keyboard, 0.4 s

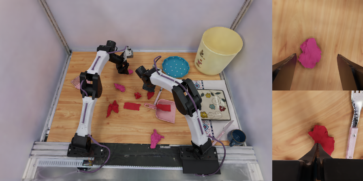R 77 938 553, 19 90 40, 90 0 -44, 0. L -74 897 704, 76 65 8, 13 -3 -99, 73. Camera 966, -1 86 51, 100 2 0

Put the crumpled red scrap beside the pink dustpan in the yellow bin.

R> d4 r35 s16 i4 q5 l2 z58
